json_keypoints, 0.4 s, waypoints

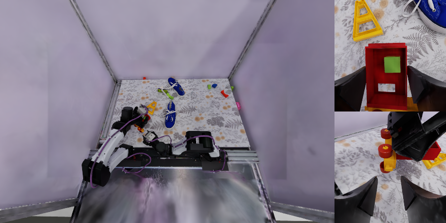R 127 181 118, 69 73 0, 72 -68 15, 42. L 244 209 128, 63 -47 -62, -68 -72 -14, 67. Camera -174 6 953, 50 3 -87, 1 -100 -2
{"right": {"points": [44.8, 94.0, 117.0, 104.8, 202.4, 112.9, 149.7, 159.9, 122.2]}, "left": {"points": [168.6, 266.0, 202.4, 214.7, 178.0, 122.2, 273.8, 240.9, 134.4]}}

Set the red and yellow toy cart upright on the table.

{"right": {"points": [71.6, 123.4, 117.8, 132.5, 231.3, 114.4, 176.9, 188.6, 121.5]}, "left": {"points": [168.5, 266.0, 202.3, 217.9, 181.6, 122.8, 270.2, 237.3, 133.6]}}
